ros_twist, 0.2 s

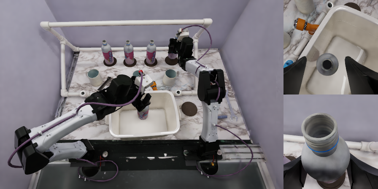R 664 -213 156, 98 13 -16, 13 -99 1, 64. L 228 3 238, 47 -75 -47, -84 -54 0, 74. Camera -112 25 855, 49 -1 -87, -2 -100 0

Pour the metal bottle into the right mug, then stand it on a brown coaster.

right_twist: {linear: {x: 0.003, y: -0.002, z: -0.016}, angular: {x: 0.00, y: 0.00, z: 0.00}}
right_gripper: {position: 0.058}
left_twist: {linear: {x: 0.000, y: 0.000, z: 0.000}, angular: {x: 0.00, y: 0.00, z: 0.00}}
left_gripper: {position: 0.074}
